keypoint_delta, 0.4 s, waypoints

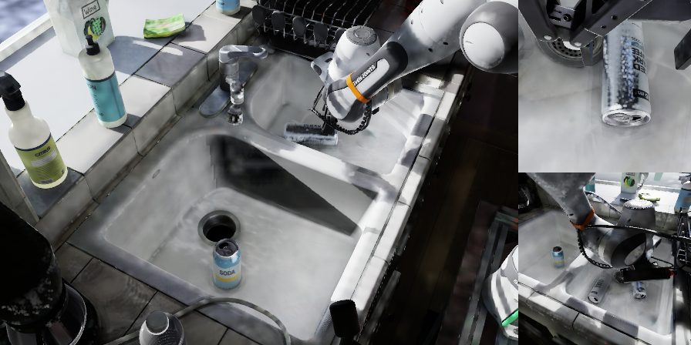R 185 955 1027, -12 97 22, 13 -20 97, 78. Camera 847, 0 75 66, 100 0 0

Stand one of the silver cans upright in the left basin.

R492567514497499506494499497
